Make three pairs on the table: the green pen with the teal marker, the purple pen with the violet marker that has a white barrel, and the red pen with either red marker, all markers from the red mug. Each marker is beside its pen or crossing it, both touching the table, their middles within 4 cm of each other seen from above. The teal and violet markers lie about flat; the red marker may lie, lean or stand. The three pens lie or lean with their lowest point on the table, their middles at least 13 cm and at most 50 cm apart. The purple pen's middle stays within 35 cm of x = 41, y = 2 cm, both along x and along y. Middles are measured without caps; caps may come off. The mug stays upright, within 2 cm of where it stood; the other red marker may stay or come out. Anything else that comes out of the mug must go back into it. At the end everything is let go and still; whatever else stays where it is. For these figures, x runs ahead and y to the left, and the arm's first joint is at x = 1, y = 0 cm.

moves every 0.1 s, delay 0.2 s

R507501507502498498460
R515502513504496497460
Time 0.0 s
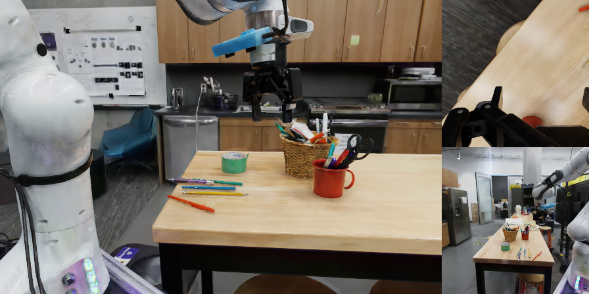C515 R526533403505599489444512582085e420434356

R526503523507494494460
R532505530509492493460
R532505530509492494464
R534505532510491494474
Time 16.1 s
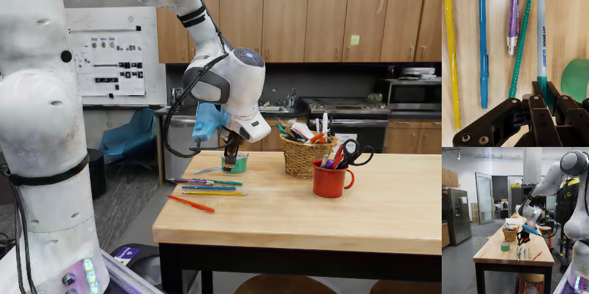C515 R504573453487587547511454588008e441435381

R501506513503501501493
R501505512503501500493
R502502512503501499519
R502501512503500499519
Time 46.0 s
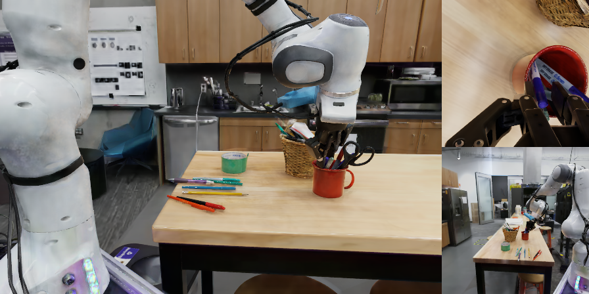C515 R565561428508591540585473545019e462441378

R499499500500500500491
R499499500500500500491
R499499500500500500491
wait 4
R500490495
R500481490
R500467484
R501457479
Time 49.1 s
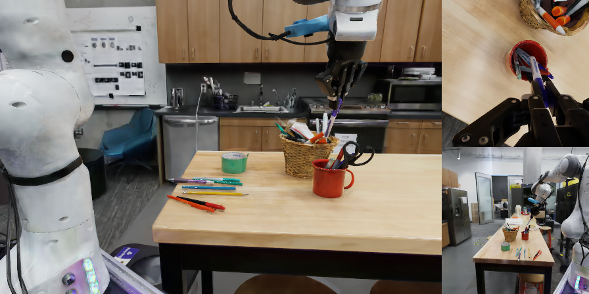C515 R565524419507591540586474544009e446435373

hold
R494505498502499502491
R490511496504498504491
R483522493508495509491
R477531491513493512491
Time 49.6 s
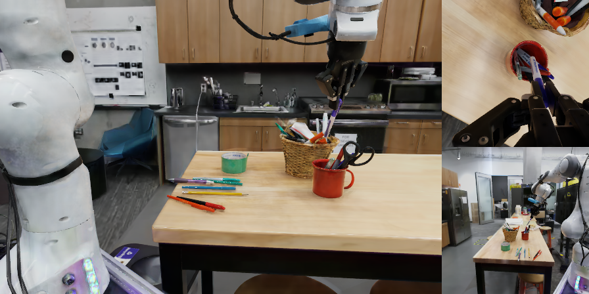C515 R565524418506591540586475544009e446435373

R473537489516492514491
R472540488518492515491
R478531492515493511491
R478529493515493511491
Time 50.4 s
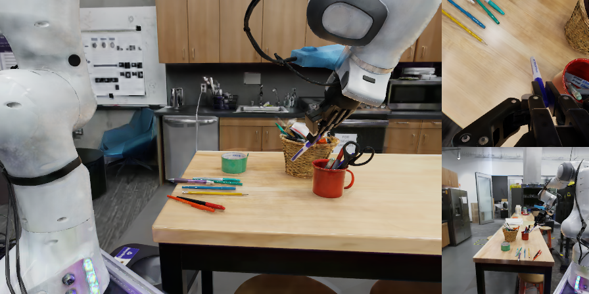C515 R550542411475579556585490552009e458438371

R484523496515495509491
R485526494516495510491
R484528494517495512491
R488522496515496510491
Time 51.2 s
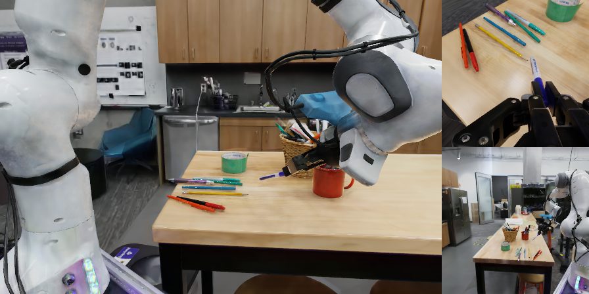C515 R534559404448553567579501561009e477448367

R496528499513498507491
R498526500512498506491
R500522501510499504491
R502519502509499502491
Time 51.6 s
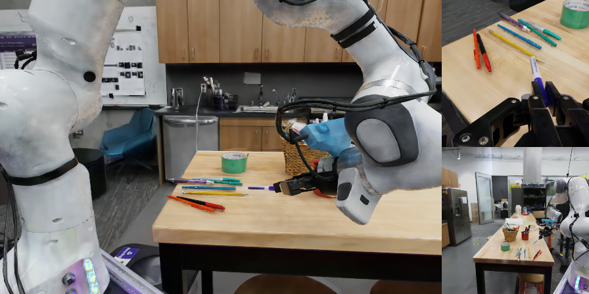C515 R530567403441541569577503564009e485455365

R504515503507500501491
R505511503506500500491
R505509503506501499491
R505508503506501499491
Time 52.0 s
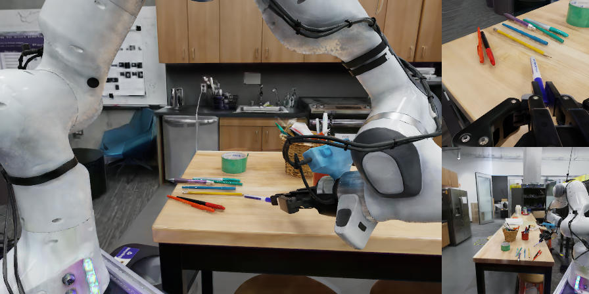C515 R529573402437535570575504566009e492462363

R504508503506501499491
R504508504505501499491
R504507504505501498491
R504505504505501498491
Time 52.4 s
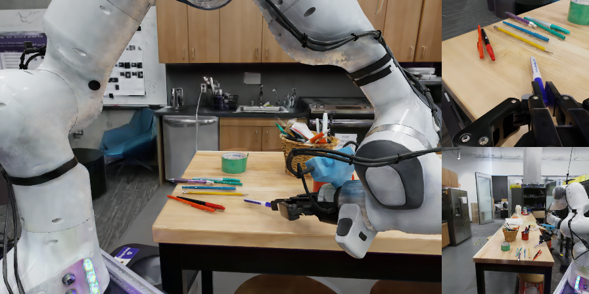C515 R529577402436532570575504566009e494465363

R504502504505501497517
R504500504504501497517
R504500504504501497517
R504500504504501497508
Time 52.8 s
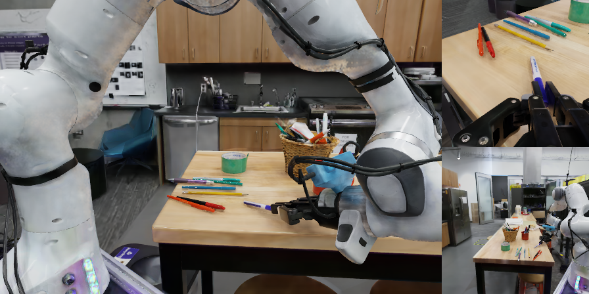C515 R529578402436531570574504567013e495467363

R503500504504501497500
R503500504503502498500
R503500503502502499500
R503500503
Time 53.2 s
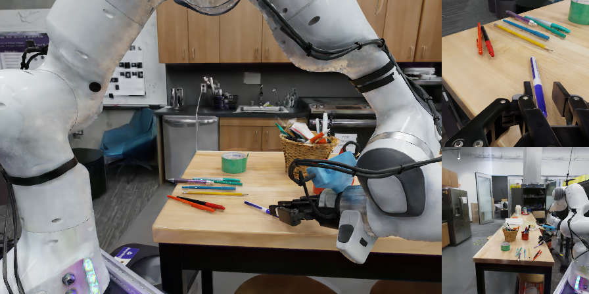C515 R530578402436531570574502567026e495467363

R502501503
R501501502
R501501502
hold
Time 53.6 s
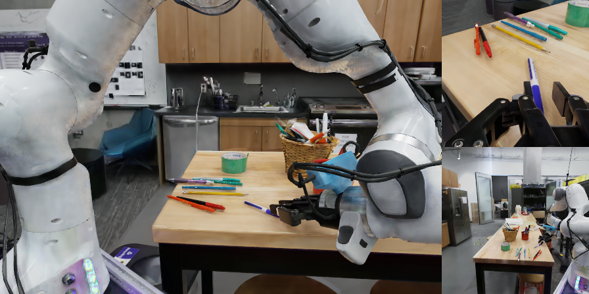C515 R530578402437530571575500566026e496467362

hold
hold
hold
hold
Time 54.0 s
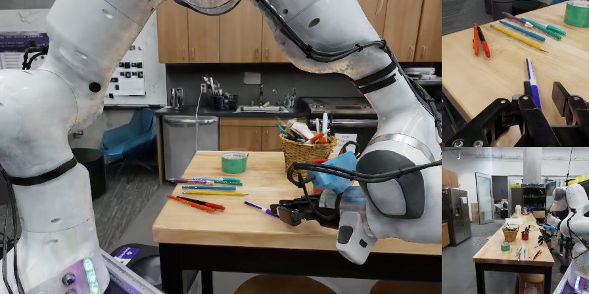C515 R531578403437530572575500566026e495466362

hold
R500485498498498497500
R501470497496497493500
R491464504493493487500
R479460512489490481500
R463470521486488479500
R451481526485487478500
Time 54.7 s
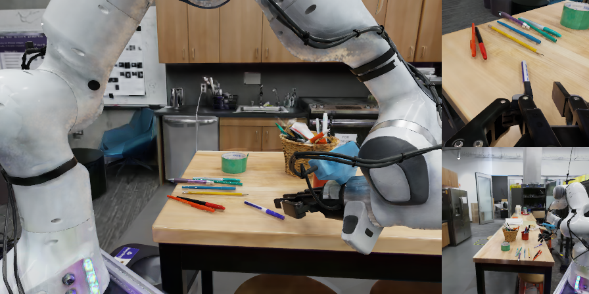C515 R533573403438535571575497567026e492463363

R451489521488488482500
R449495518488488482500
R450497516489489482500
R456498512490490484500
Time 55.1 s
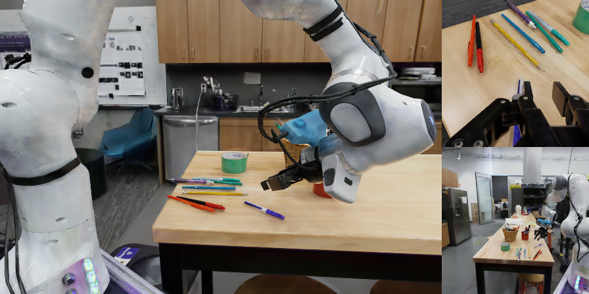C515 R525568413440554559567492574026e477449370

R456496514490490483500
R456496515489489481500
R460496512489490483500
R458495514488490482500
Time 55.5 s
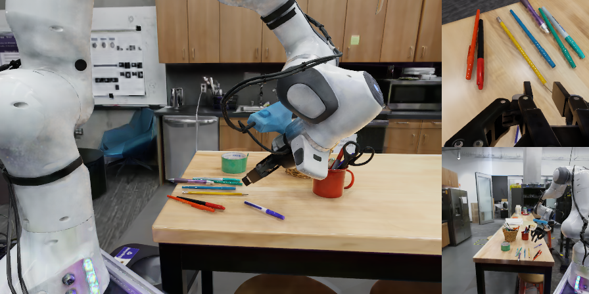C515 R514569422446569548558489581026e462441375

R458494515488490482500
R463494512489492484500
R462494514488492483500
R461494515488491482500
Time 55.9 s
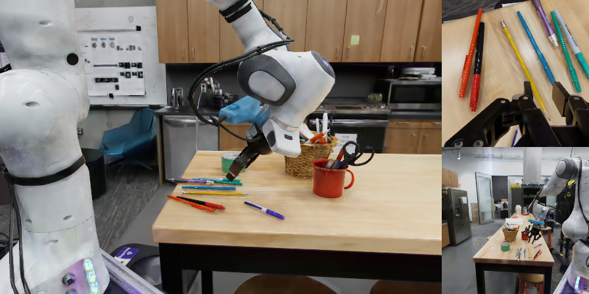C515 R504569430454580537548487587026e449436377

R466495512489492483500
R464494515488492482500
R464494516488492481500
R468495513489492483500
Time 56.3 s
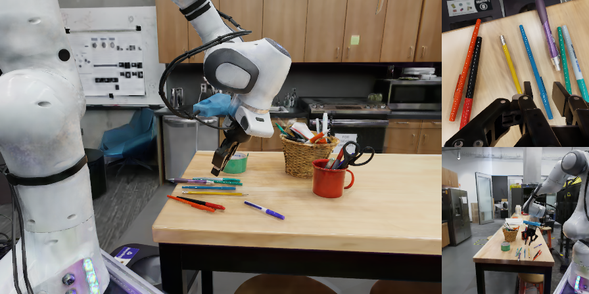C515 R495568437463588528541488591026e437434377

R467495515489492482500
R468495514489492482500
R471495513490493483500
R474495512491493484500
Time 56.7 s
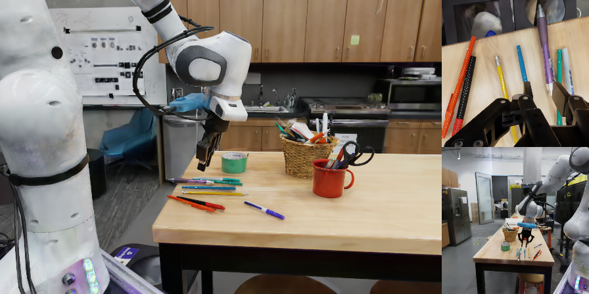C515 R485568445477596515531493595026e426434376

R479495509493494486500
R484495507494495488500
R487495505494496490500
R490496503495496491500
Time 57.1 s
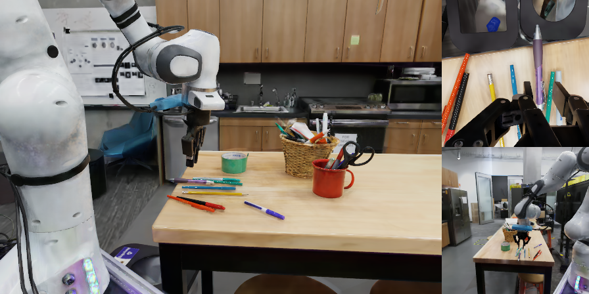C515 R478568450487599508525495597026e420434376

R493496501496497493500
R495496501497498493500
R495496501497498494500
R494496502496497493500
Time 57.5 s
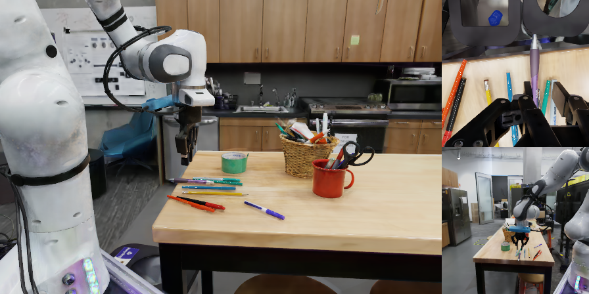C515 R475568452493600504522497598026e417435376

R493496502496497493500
R494495502497497494500
R497494501498498495500
R499494500498499496500
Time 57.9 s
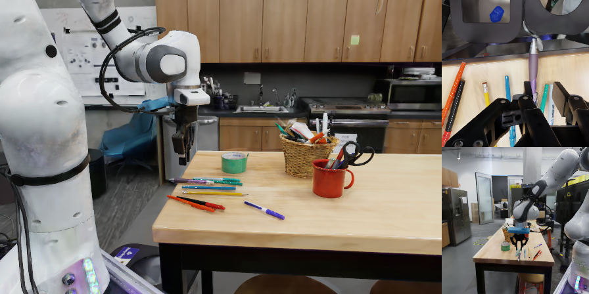C515 R473568453496600502520499598026e416435376

R500494499498499496500
R500495499498499496500
R500495499498499497500
R501494499499499497500
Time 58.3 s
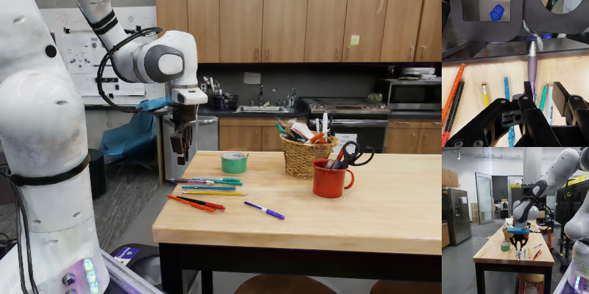C515 R472568454497600501519499598026e415435376

R500495499
R499496499
R499497499
R499499498
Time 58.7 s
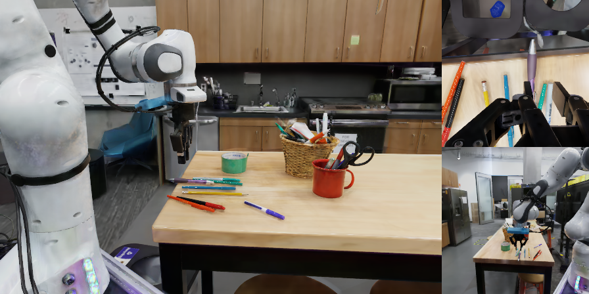C515 R472567454500600501519499598026e415435375

R500501497
R499502496
R500502497
R500501498
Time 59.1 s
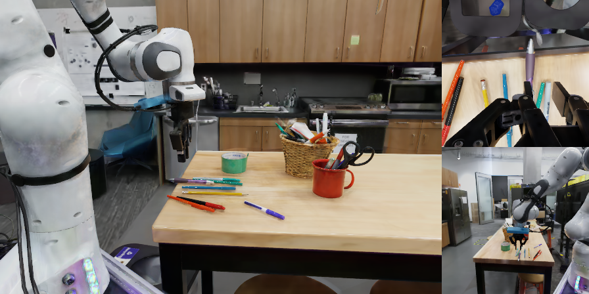C515 R472567454501600501518499598026e414435375

hold
hold
hold
hold
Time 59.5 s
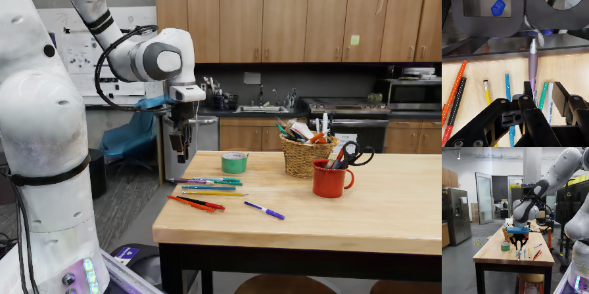C515 R472567453500600500519500598026e414435375

R498510500500498500500
R497520500
R496529500500497500500
R496533503501497500500
R496532505
R498528506
R500520506
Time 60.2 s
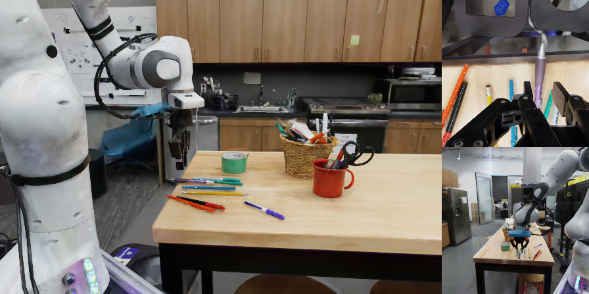C515 R471573452500600499516501599026e417435377

R502516506
R503514506
R503514505
R503514505
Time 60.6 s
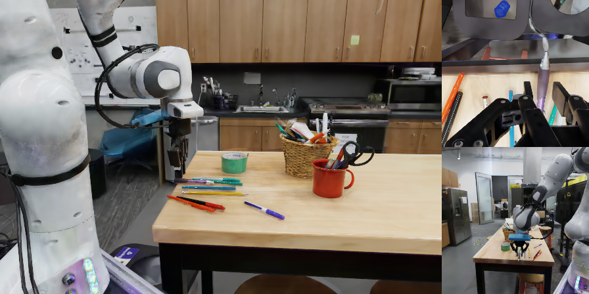C515 R470578452500600499515501599026e423435380

R502514505
R502513505
R502512505
R502509505
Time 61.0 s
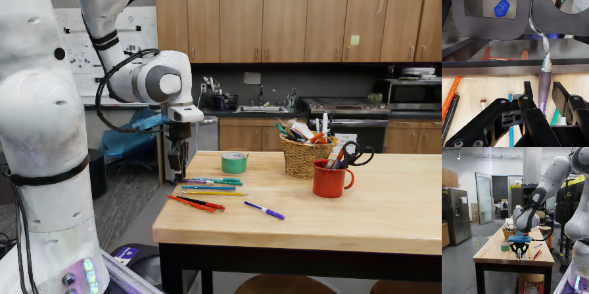C515 R470580452500600499514501599026e425435382

R503507505
R503505505
R503504505
R503504505
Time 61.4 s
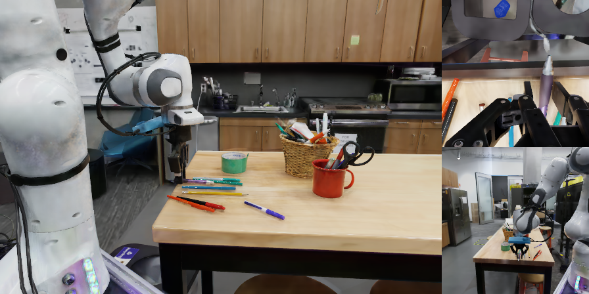C515 R470582452500600498514502599026e427435383

R502503505
R502503504
R501503503
R501502502
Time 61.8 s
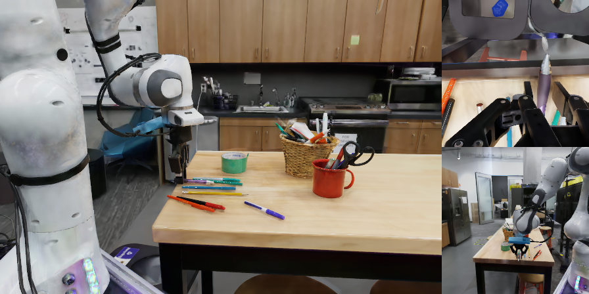C515 R470583453500600500515500599026e428435383

hold
hold
hold
hold
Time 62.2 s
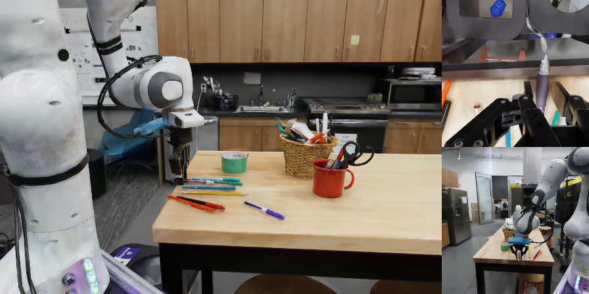C515 R471583453500600500516500599026e429435384

hold
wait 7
R499499499499499500474
R499499499499499500474
R499499499499499500476
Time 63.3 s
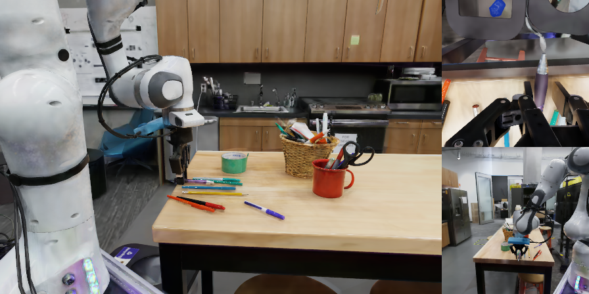C515 R471583454500600501515499599024e429435384

R499499499499500500487
R499500499499500500487
R499499499500500500487
hold
